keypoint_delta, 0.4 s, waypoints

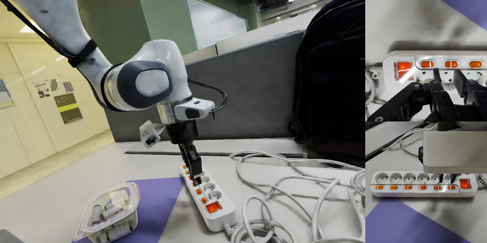R -32 268 446, 1 100 1, -23 -1 97, 21. Camera 361, -6 24 97, 97 24 0

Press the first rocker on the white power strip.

R481426514513500441486501554
